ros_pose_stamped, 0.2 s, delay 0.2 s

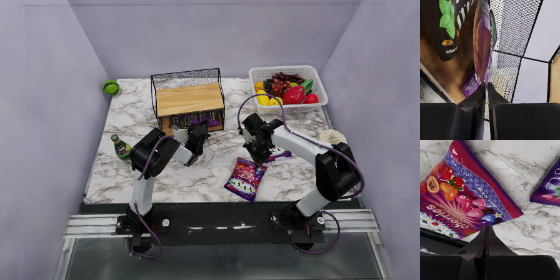R 221 -160 64, 9 10 -99, 50 -86 -4, 0. L 441 58 58, 95 1 -32, 32 4 95, 4. Camera -180 47 954, 51 -1 -86, -2 -100 0
right_pose: {position: {x: 0.2212, y: -0.1596, z: 0.0637}, orientation: {x: -0.963, y: -0.260, z: -0.055, w: 0.036}}
right_gripper: {position: 0.0000}
left_pose: {position: {x: 0.4411, y: 0.0576, z: 0.0578}, orientation: {x: 0.560, y: 0.588, z: 0.407, w: 0.419}}
left_gripper: {position: 0.0036}

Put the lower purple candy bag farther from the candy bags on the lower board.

right_pose: {position: {x: 0.2329, y: -0.1578, z: 0.0617}, orientation: {x: -0.958, y: -0.273, z: -0.081, w: 0.027}}
left_pose: {position: {x: 0.4146, y: 0.0603, z: 0.0373}, orientation: {x: 0.592, y: 0.598, z: 0.385, w: 0.379}}
left_gripper: {position: 0.0259}
